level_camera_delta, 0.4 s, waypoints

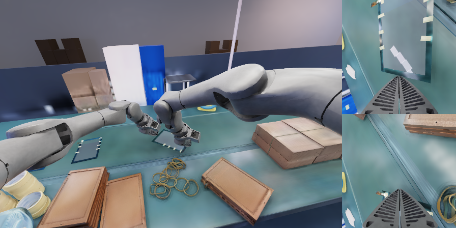R 84 562 615, 30 84 45, -38 54 -75, 0. L -123 562 726, 24 83 50, -41 56 -73, 0. Base. Camera 632, -2 50 87, 100 4 0

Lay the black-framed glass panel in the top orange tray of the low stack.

R500500500 L500500500500500500500 B499481500
